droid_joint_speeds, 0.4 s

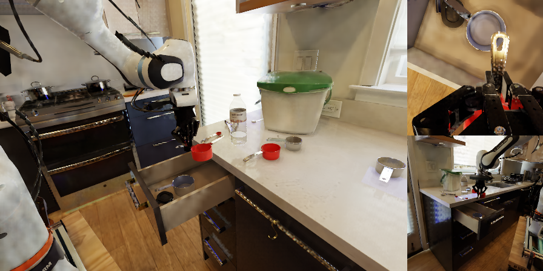R joints 5 -4 -3 -137 1 132 79, 480 15 47, -3 2 -100, 98 19 -3, 14. Camera 80 -479 372, 64 65 -41, 69 -72 -8

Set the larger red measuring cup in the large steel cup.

[0.08, 0.05, 0.11, -0.05, 0.02, 0.08, 0.23, 1.00]
